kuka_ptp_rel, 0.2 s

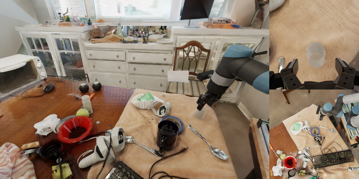R joints -215 -99 146 -148 -90 -3, 358 -90 93, 14 -10 -98, -53 -85 1, 68. Camera 383 529 502, 45 -72 -52, -85 -53 -1

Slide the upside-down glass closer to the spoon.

PTP_REL {A1 -0.07, A2 2.12, A3 0.56, A4 -2.68, A5 0.01, A6 -0.07}
GRIP(67.8)
